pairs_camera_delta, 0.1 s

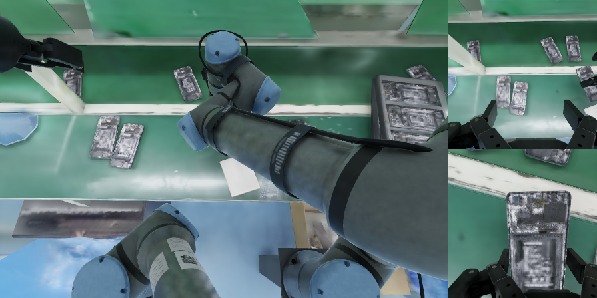R -2 -96 781, 1 39 92, 97 -24 10, 75. L -302 -149 425, -1 -9 100, 100 1 1, 88. Camera 749, -1 -39 -92

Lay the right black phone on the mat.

R: position x=-62 y=+43 z=-9 rotation rx=+0.0 ry=+4.6 rz=+10.8 grip=-40
